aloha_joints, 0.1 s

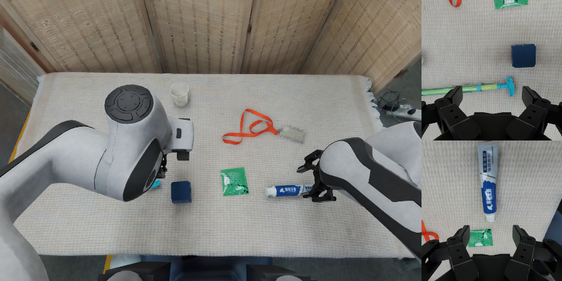R joints 4 -24 -19 -163 15 134 18, 326 -274 160, -2 33 -94, -100 -4 1, 62. L joints -5 -26 -15 -156 -3 137 27, 380 128 225, 13 3 -99, -99 -2 -13, 85. Camera 154 -5 846, 40 1 -92, 2 -100 0
[-0.094, -0.453, -0.253, -2.724, -0.060, 2.391, 0.474, 1.00, 0.064, -0.422, -0.338, -2.851, 0.255, 2.333, 0.322, 0.73]

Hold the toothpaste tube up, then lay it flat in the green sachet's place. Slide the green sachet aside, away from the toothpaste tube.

[-0.093, -0.316, -0.320, -2.680, -0.063, 2.493, 0.375, 1.00, 0.152, -0.229, -0.466, -2.817, 0.448, 2.400, 0.080, 0.73]
